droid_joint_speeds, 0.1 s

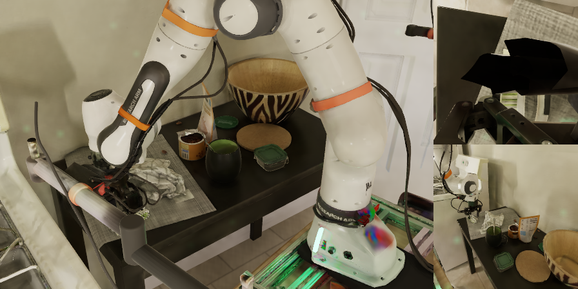R joints 33 30 -1 -122 4 148 118, 462 291 21, -9 0 -100, 100 0 -9, 77. Camera -427 846 871, 60 -61 -53, -72 -70 0

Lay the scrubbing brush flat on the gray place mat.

[0.01, -0.01, -0.01, 0.00, 0.01, 0.00, 0.00, 0.14]
